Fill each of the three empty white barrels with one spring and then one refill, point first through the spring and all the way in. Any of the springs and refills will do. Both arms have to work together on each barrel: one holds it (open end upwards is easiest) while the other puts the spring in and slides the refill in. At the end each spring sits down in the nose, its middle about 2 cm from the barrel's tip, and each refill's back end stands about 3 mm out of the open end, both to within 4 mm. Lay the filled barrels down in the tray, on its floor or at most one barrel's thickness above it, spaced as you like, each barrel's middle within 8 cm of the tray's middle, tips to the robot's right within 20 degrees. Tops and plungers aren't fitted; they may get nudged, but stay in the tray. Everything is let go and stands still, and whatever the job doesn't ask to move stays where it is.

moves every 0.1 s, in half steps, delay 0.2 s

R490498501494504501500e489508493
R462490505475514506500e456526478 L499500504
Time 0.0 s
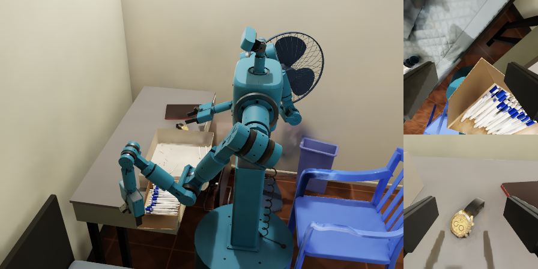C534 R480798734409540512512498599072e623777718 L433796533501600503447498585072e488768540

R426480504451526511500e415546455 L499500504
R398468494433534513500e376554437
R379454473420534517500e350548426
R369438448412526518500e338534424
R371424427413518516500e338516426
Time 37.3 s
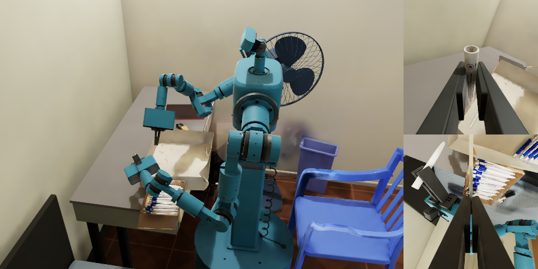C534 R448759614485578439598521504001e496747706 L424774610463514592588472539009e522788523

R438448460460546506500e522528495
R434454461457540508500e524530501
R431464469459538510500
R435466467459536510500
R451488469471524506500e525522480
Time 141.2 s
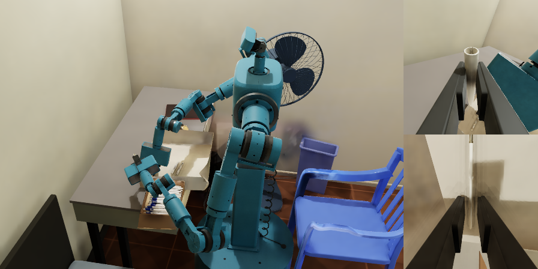C534 R439816627480597489597518482013e496745699 L424774610464514592588473539009e500771482

R500504500
R500504500
R500504500
R500500500
hold
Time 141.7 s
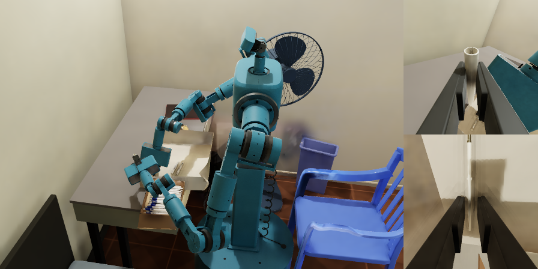C534 R439817627480597489597518482013e496745699 L424774610464514592588473539009e500771482

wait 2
R500500502500500500495
R500502500500500500495
R500502500500500500495
R500500500500500500495
R500500502
hold
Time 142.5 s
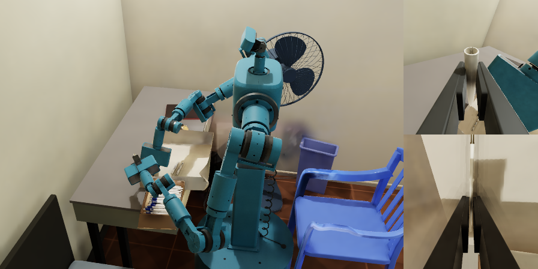C534 R439817628480597489597518482003e496745699 L424774610464514592588473539009e500771482

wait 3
R512498500499500496500
R525496503499500494500
R543498504496500484500
R560500508494502475500
R545498506497502480500
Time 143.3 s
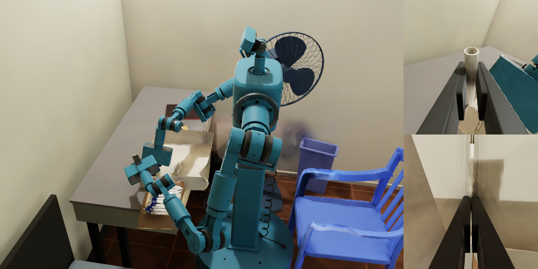C534 R443817628484598488597514482001e496746700 L424774610464514592588473539009e500771482

R529498502498500488500
R514500502499500494513
R504500499500500498513
R500500500500500500505
hold
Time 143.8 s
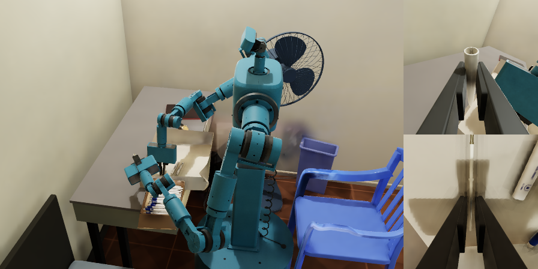C534 R452817629497599486598501481011e497747702 L424774610464514592588473539009e500771482

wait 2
R506486501496498501500
R510474503494498501500
R516462498480500503500
R523450491468498504500
R492488471467500507500
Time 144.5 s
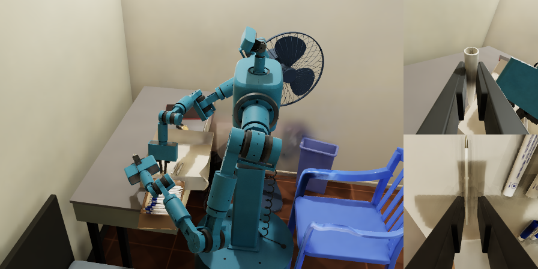C534 R454812629496598481598500483014e497748705 L424774610464514592588473539009e500771482

R460526447467504507500
R475536463482504503500
R493532481
R499516490
hold
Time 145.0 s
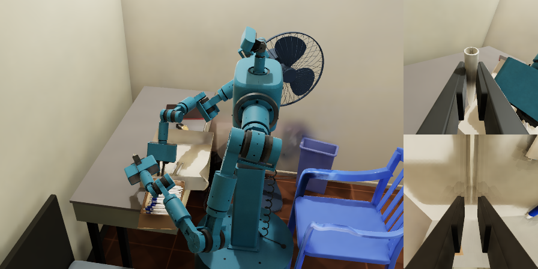C534 R450813621492590458598500481014e502755712 L424774610464514592588473539009e500771482

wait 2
R500500498
R500502498
R500504498
R498504498
R497504496
hold
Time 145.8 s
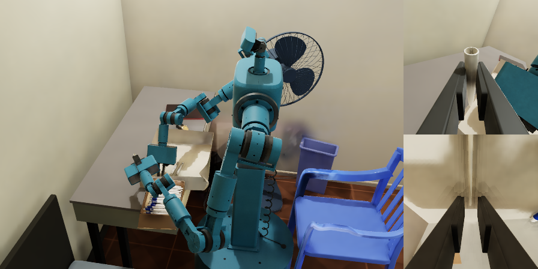C534 R450815620492590458598500481014e502755711 L424774610464514592588473539009e500771482

R500502498e493492507
R500504498e491490507
R498504500500502500500
R498504500
R500504498
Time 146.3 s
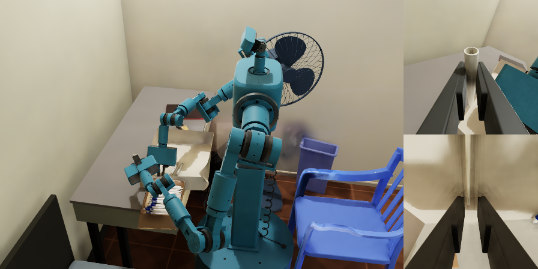C534 R450816619492590458598500481014e501754711 L424774610464514592588473539009e500771482

R500504500
R500504500
R500504500
R500504500
R500504500
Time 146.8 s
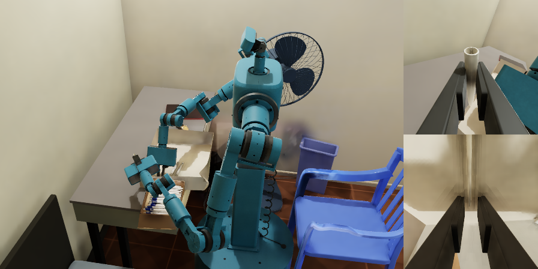C534 R450817619491590458598500480014e501755711 L424774610464514592588473539009e500771482

R500500500
hold
R500500500
hold
R500500500500500500495
R500500500500500500495
R500500500500500500495
R500500500500500500495
hold
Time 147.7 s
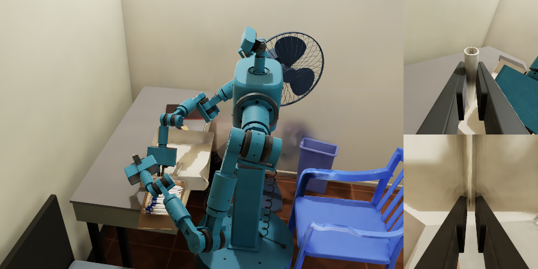C534 R450817619491590458598500480007e501755711 L424774610464514592588473539009e500771482

hold
hold
R501486504
R501470506
R497436506494502503500
R491406505491502505500
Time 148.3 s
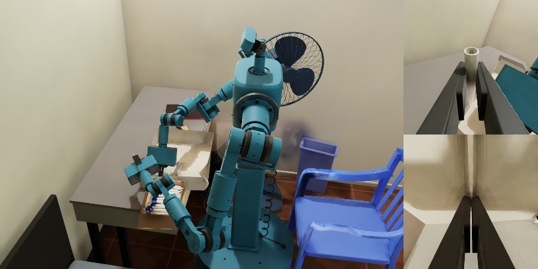C534 R450815619491590457598500481001e501754712 L424774610464514592588473539009e500771482

R475390491479504511500
R460378475470508514500
R456384472466512515500
R453386468462512519500e515520506
R457394468459512522500e528536500
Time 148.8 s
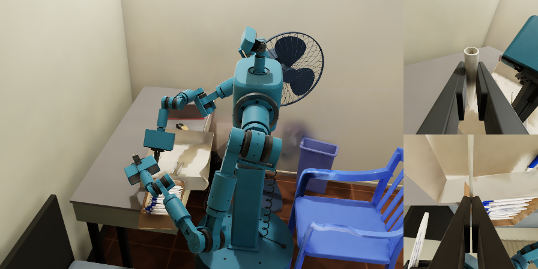C534 R444788616482580443597504475001e499752718 L424774610464514592588473539009e500771482

R461400465456514520500
R462410471455518523500
R464420473455520525500
R466426474453520525500
R470432474453518525500
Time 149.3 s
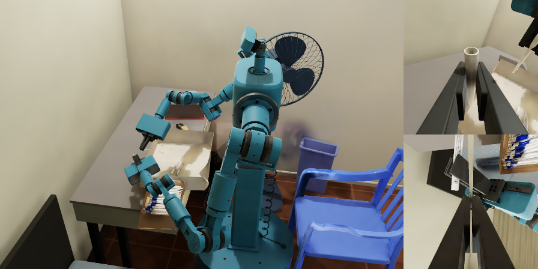C534 R431760608457544421590512457001e508762717 L424774610464514592588473539009e500771482

R472438476455518525500
R474438475457518522500
R476466475468514515500
R479496477479508509500
R488510490491504505500e503500495
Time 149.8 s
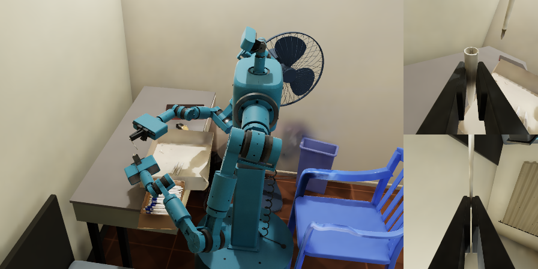C534 R423741601438497422578510438001e524774704 L424774610464514592588473539009e500771482

R500516498e498500512
R500510500
hold
hold
hold
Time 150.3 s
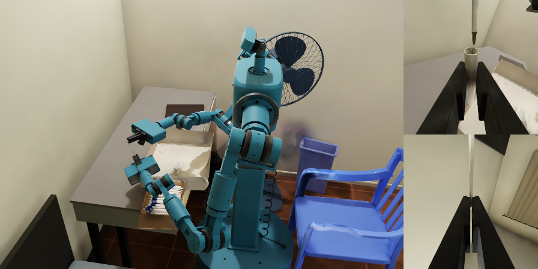C534 R421743599436489424576508435001e527775700 L424774610464514592588473539009e500771482

R501504504
R499510506496500499500
R499516506
R501522506
R505530509
R506536511
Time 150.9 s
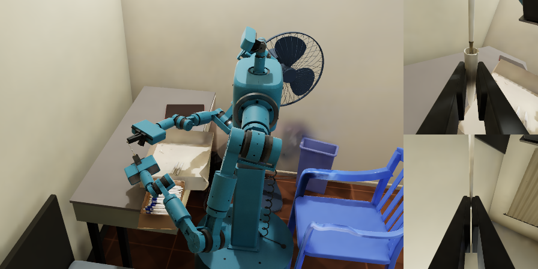C534 R421744600436488424576507435001e527776702 L424774610464514592588473539009e500771482

R506540511
R506540513
R506540513
R506540513
R506536511
